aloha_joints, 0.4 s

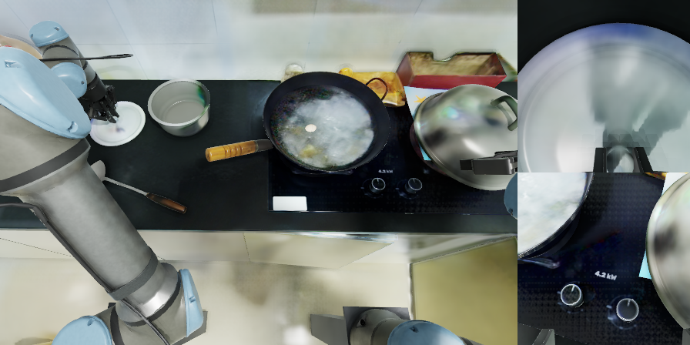R joints -108 -65 -128 -56 110 -29, 356 -461 258, 46 21 -86, 27 -96 -9, 87. L joints -61 -124 -89 -59 90 -51, 648 502 25, 0 1 -100, 98 -18 0, 21. Camera 81 -9 741, 45 1 -89, 1 -100 -1
[-1.064, -2.172, -1.545, -1.023, 1.564, -0.888, 0.24, -1.888, -1.129, -2.226, -0.985, 1.923, -0.512, 0.99]

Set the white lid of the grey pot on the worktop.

[-1.064, -2.166, -1.544, -1.033, 1.564, -0.888, 0.45, -1.888, -1.129, -2.226, -0.985, 1.923, -0.512, 1.00]
